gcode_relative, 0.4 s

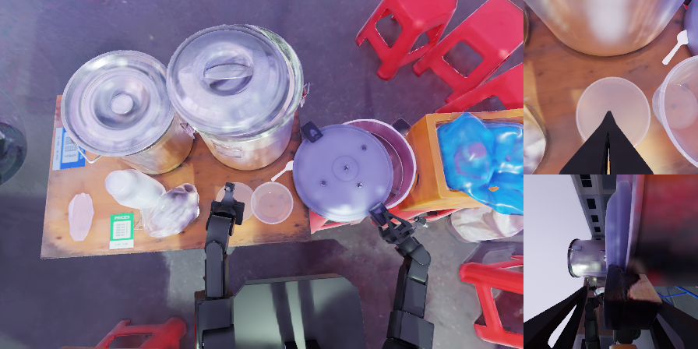R 427 -277 25, 84 54 1, 1 1 -100, 75. L 516 226 52, 55 -15 -82, -27 -96 0, 0. Camera 358 131 1068, 23 -1 -97, -8 -100 -1

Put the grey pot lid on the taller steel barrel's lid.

T1 G91 G1 X-0.1 Y0.1 Z-0.1 A0.0 B0.0 C0.0 S72.5
